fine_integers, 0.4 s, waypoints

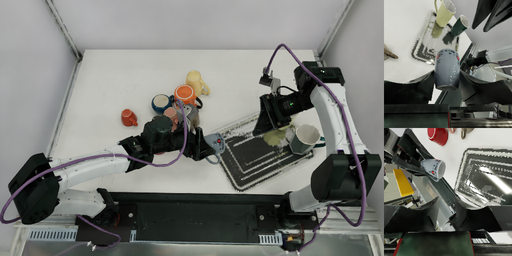R 216 -189 229, 1 74 -68, 49 -59 -64, 43. L 190 -31 165, 37 -85 -37, -65 -52 55, 63. Camera -182 -6 940, 49 3 -87, 2 -100 -2
21552,-18945,22898,-22546,-5830,-2704,4344,18968,-3086,16536,19870,-5433,8681,6321

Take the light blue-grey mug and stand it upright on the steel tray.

21436,-13526,29388,-20166,-2651,-1437,4318,19450,-4258,23187,15605,-5799,10820,2170
